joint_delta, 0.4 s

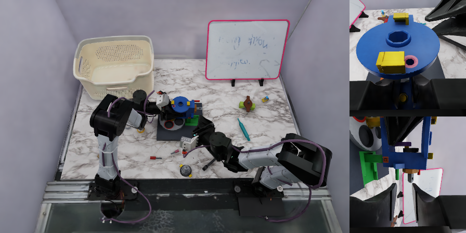R joints 60 80 17 49 26 -77, 265 -65 134, 82 52 -23, 26 2 97, 30. L joints -21 120 46 74 71 0, 327 15 100, -3 -100 -1, -100 3 -1, 17. Camera -168 55 940, 49 -1 -87, -1 -100 1

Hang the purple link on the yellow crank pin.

R500500500500500500501 L494507513495493498483
